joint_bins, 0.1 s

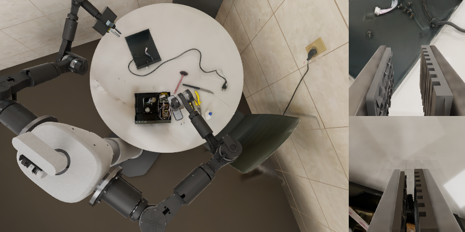R joints -15 75 -7 -80 77 76 100, 450 -187 43, 0 0 -100, -53 -85 0, 5. L joints -131 -89 78 -71 -41 111 80, 629 368 139, 5 -71 -71, -100 -7 -1, 15. Camera 298 -293 1338, 10 7 -99, 58 -81 0

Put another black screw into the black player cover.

130 127 129 126 130 130 129 0 128 128 128 128 128 128 128 47
